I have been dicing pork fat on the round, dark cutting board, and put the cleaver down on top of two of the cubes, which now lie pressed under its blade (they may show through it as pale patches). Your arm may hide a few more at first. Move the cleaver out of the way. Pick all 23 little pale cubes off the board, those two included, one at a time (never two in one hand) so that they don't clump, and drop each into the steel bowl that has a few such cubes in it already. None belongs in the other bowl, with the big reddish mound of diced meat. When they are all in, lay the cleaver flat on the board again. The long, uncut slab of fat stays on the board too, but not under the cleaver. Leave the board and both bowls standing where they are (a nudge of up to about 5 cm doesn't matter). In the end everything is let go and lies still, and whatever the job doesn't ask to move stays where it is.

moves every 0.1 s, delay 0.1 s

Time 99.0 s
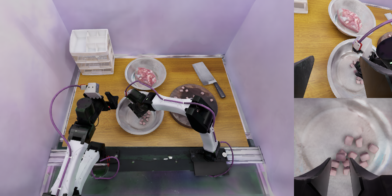C561 R493731358470590531571499570033 L456678356527524593594474479086

R527471502499509500500
R536462504500512501500
R544457507501514502500
R551463508501515501500
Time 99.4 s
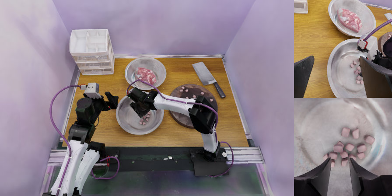C561 R497725357472591531573499568033 L456678356527524593594474479086

R556478505499515498500
R558490502498515496500
R558496501497515496500
R558495501498515497500
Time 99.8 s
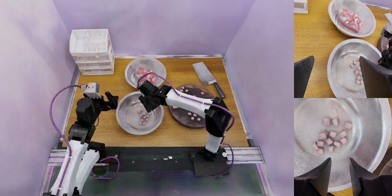C561 R511716360475590535581500559033 L456678356527524593594474479086

R557494502499515498500
R556494503499514499500
R555497502499514499500
R555500502499514498500
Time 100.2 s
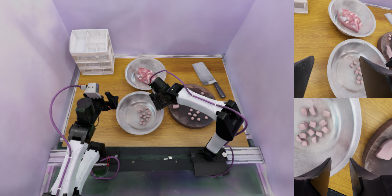C561 R526713362480591537587500549033 L456678356527524593594474479086

R554503500498513498500
R554505499498513498500
R554507499498513498500
R553509498498512498500
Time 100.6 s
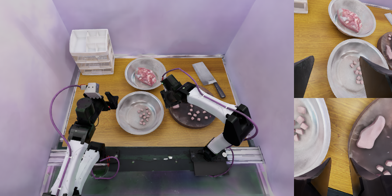C561 R540712364485591539593500537033 L456678356527524593594474479086

R551510497498511499500
R550512497498510499500
R549514497498509499500
R547516498498509500500
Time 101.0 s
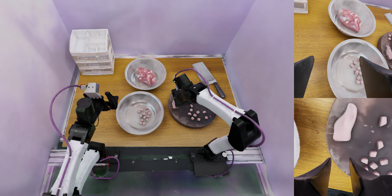C561 R556714365492592539597499524033 L456678356527524593594474479086

R544519499499508500500
R540521500500508501500
R526516500501505501500
R519518500
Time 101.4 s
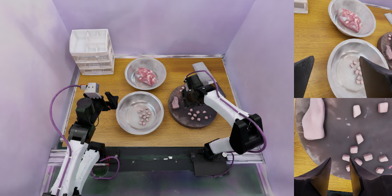C561 R569718364497593537599498515033 L456678356527524593594474479086

R514518501
R515521500
R514518500
R508516501
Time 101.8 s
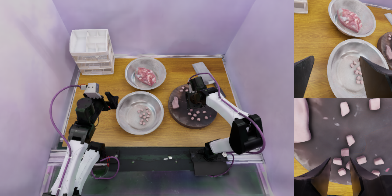C561 R575724365498593537599497512033 L456678356527524593594474479086

R504515501
R502515500
R502516498
R502517498
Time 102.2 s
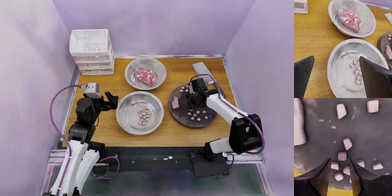C561 R576726365497592539599497513033 L456678356527524593594474479086

R503518497
R503517497
R503515496
R503512496
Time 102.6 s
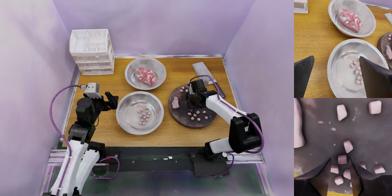C561 R576728366497592539599498513033 L456678356527524593594474479086

R503510496
R503510495
R503510495
R503510495
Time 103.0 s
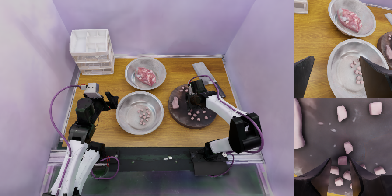C561 R576728366497592540599498513033 L456678356527524593594474479086

R503509495
R502505498
R501502500
hold
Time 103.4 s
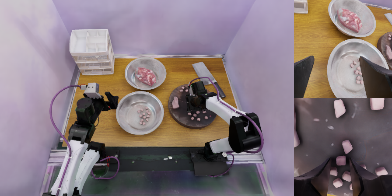C561 R577731365497592538599498513033 L456678356527524593594474479086

hold
R500500501500500500467
R500500501500500500467
R500500500500500500479
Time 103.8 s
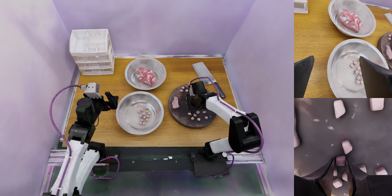C561 R577731365497592539599498513015 L456678356527524593594474479086

R499500499499500500492
R499500499499500500492
R499500499499500500492
R497491499500499500492
R495483499500497500492
R483471499500496500492
R473460501501495500492
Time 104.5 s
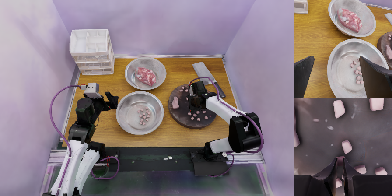C561 R577731364497593538599498513009 L456678356527524593594474479086

R462457503502495501492
R459462501502497501492
R461472497500499500492
R462480497499501498492
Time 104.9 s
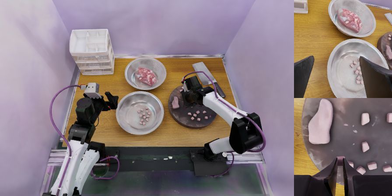C561 R564720366490591540597501522009 L456678356527524593594474479086

R461484498499501498492
R460484500501501498492
R460485501502502498492
R459486502503502498492
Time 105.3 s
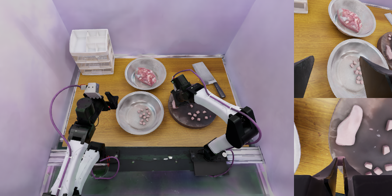C561 R552718365489592537596501527009 L456678356527524593594474479086

R459488503503502499492
R459489503503501499492
R459490504503501499492
R458490504503501499492
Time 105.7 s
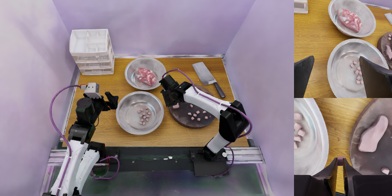C561 R536717365488592537595500531009 L456678356527524593594474479086

R457492504504501499492
R457494503504501499492
R458496503504501499492
R458497503504500499492
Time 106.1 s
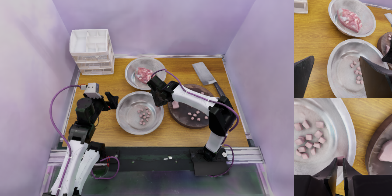C561 R522718366486592537594500535009 L456678356527524593594474479086

R458498503504500499492
R458499503504500499492
R458502503504500499492
R459504502504500499492
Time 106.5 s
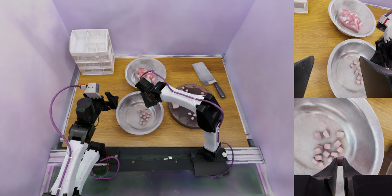C561 R507721366485592537592500538009 L456678356527524593594474479086

R474500502503501499492
R477501502503501499492
R481500502503501500492
R477500503504501500492
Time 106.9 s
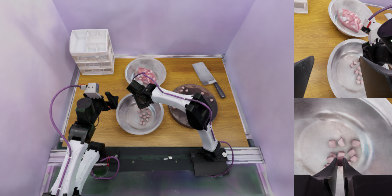C561 R498725367484592536591499541009 L456678356527524593594474479086

R482499501504501500492
R484500501504501500492
R488499502504502501492
R488498505505502502492
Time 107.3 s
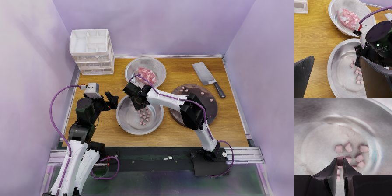C561 R494729366485592535590499543009 L456678356527524593594474479086

R487498505505502502492
R486497505505501502492
R486497504505501502492
R486497504505501502492
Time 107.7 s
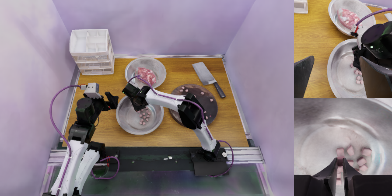C561 R493731366485592535590499543009 L456678356527524593594474479086

R485495504506501502492
R487492505506501502492
R488490505506502502492
R490488505506502503492
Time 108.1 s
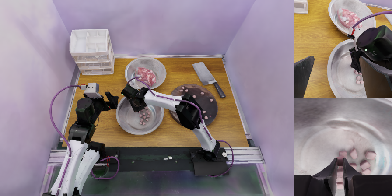C561 R491734366485592535590498544009 L456678356527524593594474479086

R491487506506502503492
R491487505505502502492
R493488504505502502492
R493489504504502502492
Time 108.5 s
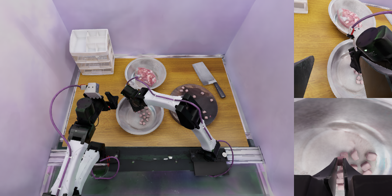C561 R490733366484592537590498543009 L456678356527524593594474479086

R497493502503501501492
R499494502
R500495502
R499496501
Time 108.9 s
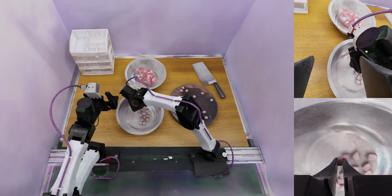C561 R489732367484591539591498542009 L456678356527524593594474479086

R499496501
R499496501
R499496500
R499496500
R499496500
R499496500
R499496500
R499497500
R499497500
R499497500
R499497500
R499497500
R499498500
hold
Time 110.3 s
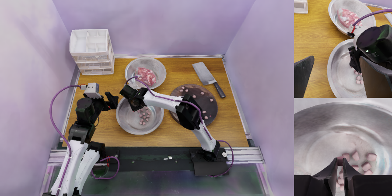C561 R489731367484590540591498542009 L456678356527524593594474479086

hold
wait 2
R500500499499500500521
R500500499499500500521
R501501499499500500519
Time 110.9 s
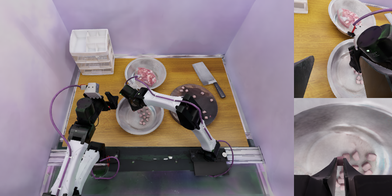C561 R489731367483590540591498542019 L456678356527524593594474479086

R501502499
R502502499
R502502499
R502502499
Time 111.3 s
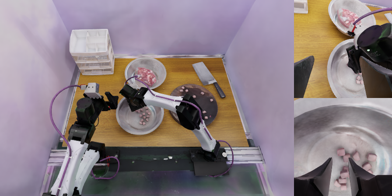C561 R488731367483590540591498542029 L456678356527524593594474479086

R510493498499495499500
R519483497499489498500
R532475495499484498500
R544473493499481497500
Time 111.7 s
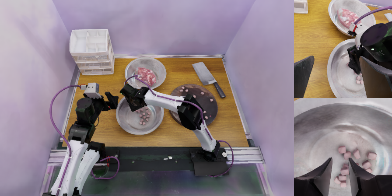C561 R489727366479590539588500547029 L456678356527524593594474479086

R551480495499480496500
R550489495499479495500
R548498493498478494500
R546503492498477494500
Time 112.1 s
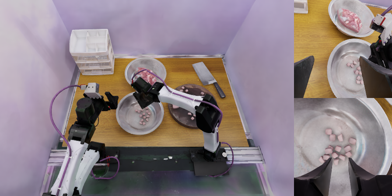C561 R502716366473589536580500560029 L456678356527524593594474479086

R546504491498477495500
R547503491498477496500
R547503491498477496500
R547505491498476496500
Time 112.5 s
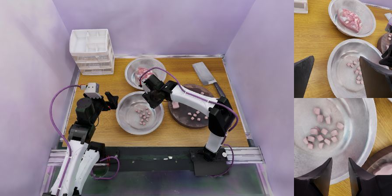C561 R514712365468590531568499573029 L456678356527524593594474479086

R548509489497476495500
R549512486496476495500
R549514485496475495500
R549515484495475495500
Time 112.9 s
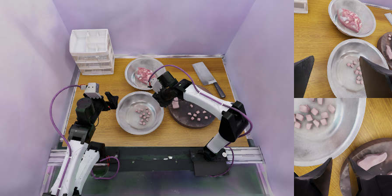C561 R527709364464589527554497584029 L456678356527524593594474479086

R548517483495475495500
R547518483494475495500
R547521481494474496500
R547522480494474496500
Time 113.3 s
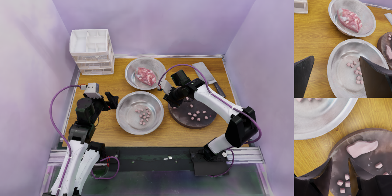C561 R541709363462590521538495592029 L456678356527524593594474479086

R546525479493474497500
R544526478493474497500
R541531479493474498500
R538534478492474499500
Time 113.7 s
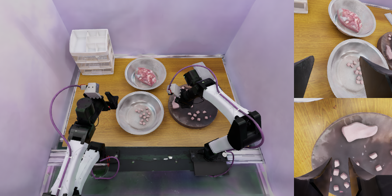C561 R555712362461591514520494598029 L456678356527524593594474479086

R526529479492479500500
R517530480493484501500
R510532481492489501500
R510535481492493501500
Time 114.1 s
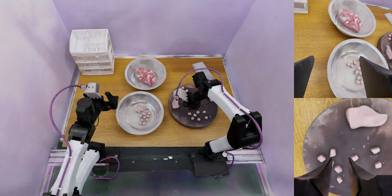C561 R563717360462592507504494600029 L456678356527524593594474479086

R509531487493496502500
R505529490494497502500
R501527491494497502500
R498527490493497502500
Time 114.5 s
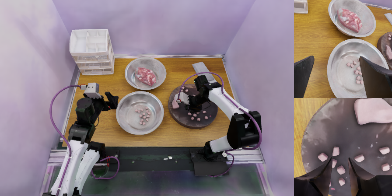C561 R566722359462592506501494600029 L456678356527524593594474479086

R498527489493498502500
R498528488492498502500
R498528488492498502500
R498525488492498502500
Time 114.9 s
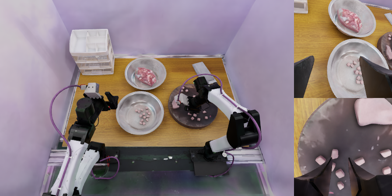C561 R566725359462592506501494600029 L456678356527524593594474479086

R499522487492499502500
R499519487492499502500
R499518486492499502500
R499518486492499502500
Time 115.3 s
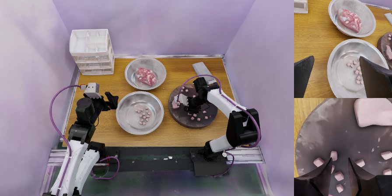C561 R566726359462592506501493600029 L456678356527524593594474479086

R499518485492499502500
R499515487492499502500
R499509492495499501500
R499503497
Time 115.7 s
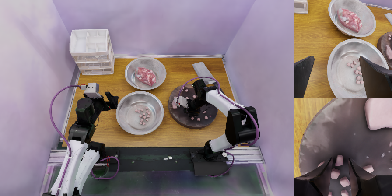C561 R566731356461592501500499600029 L456678356527524593594474479086

hold
hold
hold
hold
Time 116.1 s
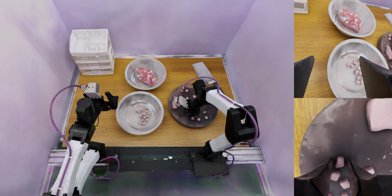C561 R566731356460592500500500600029 L456678356527524593594474479086

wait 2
R501500499500500500471
R501500499500500500471
R501500498499500500482
R501500498499500500494
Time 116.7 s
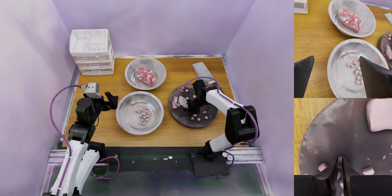C561 R566731356460592500499500600007 L456678356527524593594474479086

R501500498499500500494
R501500499500500500494
R498491499
R495483499
R484472499
R473461501
R462457506503501501494
